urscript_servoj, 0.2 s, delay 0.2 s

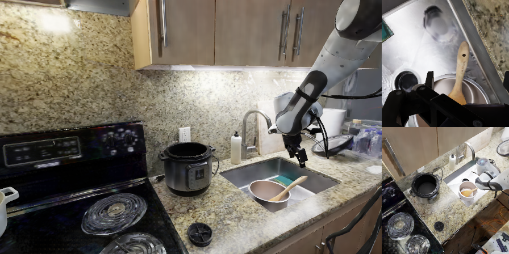R joints -39 31 7 -111 -38 142 -64, 515 -377 291, -8 -34 -94, -90 44 -9, 89. Camera 3 423 675, 88 -42 -24, -43 -90 -2
servoj([-0.6739, 0.5370, 0.1287, -1.9413, -0.6645, 2.4857, -1.1248])
rq_move(0)

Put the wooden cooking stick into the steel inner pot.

servoj([-0.6740, 0.5339, 0.1282, -1.9452, -0.6647, 2.4865, -1.1242])
